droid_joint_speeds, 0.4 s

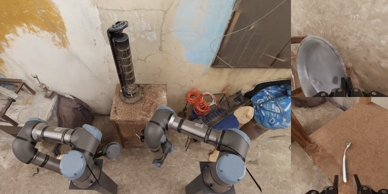R joints -29 -193 -87 49 86 13, 417 81 -356, 37 51 -78, 74 -67 -9, 26. L joints -13 -195 -114 6 68 241, 252 414 -398, 25 -58 -78, -29 72 -63, 6. Camera -184 -5 1149, 56 4 -83, 3 -100 -3

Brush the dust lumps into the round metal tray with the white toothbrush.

[0.00, 0.00, 0.01, 0.00, 0.00, 0.00, 0.71, 0.12, 0.27, -0.23, 0.25, -0.26, -0.71, 1.00]
